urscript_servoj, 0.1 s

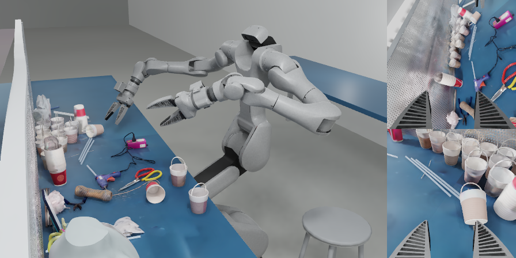R joints -100 -65 27 -79 24 -33 57, 258 -590 88, 63 23 -74, 39 -92 5, 82. L joints 104 65 -27 -141 -8 12 -46, 247 121 326, 64 -64 -42, -57 -2 -82, 84. Base. Camera 747 1543 818, -39 -85 -34, -91 42 0
servoj([-1.7487, -1.1340, 0.4696, -1.3722, 0.4174, -0.5813, 1.0013]) # right
rq_move(82) # right
servoj([1.8091, 1.1261, -0.4703, -2.4651, -0.1331, 0.2173, -0.8043]) # left
rq_move(77) # left
set_base([0.000, 0.000, 0.0000])

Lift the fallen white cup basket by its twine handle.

rq_move(83) # right
rq_move(74) # left
set_base([0.003, -0.009, 0.0000])
